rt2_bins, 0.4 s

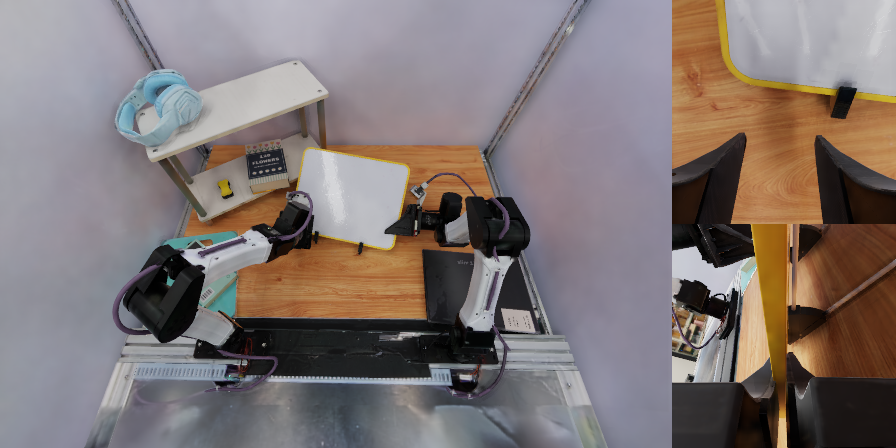R 345 -142 64, 10 99 -4, 54 -9 -84, 4. L 312 145 71, 67 -5 -74, -12 -99 -3, 46. Camera -113 11 861, 51 2 -86, 2 -100 -1

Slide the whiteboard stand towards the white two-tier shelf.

0 128 128 128 128 128 128 255 126 113 122 128 132 120 142
